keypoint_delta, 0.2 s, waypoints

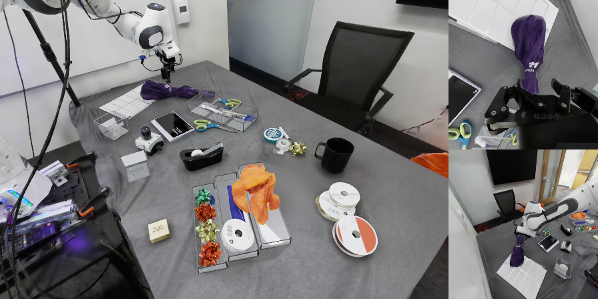R -301 484 1118, -8 95 29, 16 -27 95, 81. Camera 603, -3 67 75, 100 5 0

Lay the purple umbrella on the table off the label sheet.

R496538508503498504504501495
